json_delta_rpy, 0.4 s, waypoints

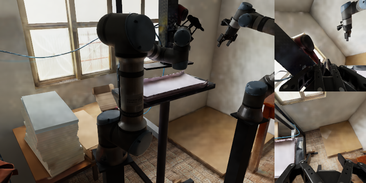R 374 -528 561, 44 1 -90, -1 -100 -1, 88. L 249 -72 701, 80 -60 0, -46 -61 -65, 26. Camera -769 673 824, 85 -37 -38, -40 -92 0

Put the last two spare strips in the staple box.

{"left": {"position": {"x": 0.3, "y": 0.4, "z": 0.5}, "rotation": {"roll": -0.1, "pitch": -0.1, "yaw": 0.1}, "grip": 0.00}}
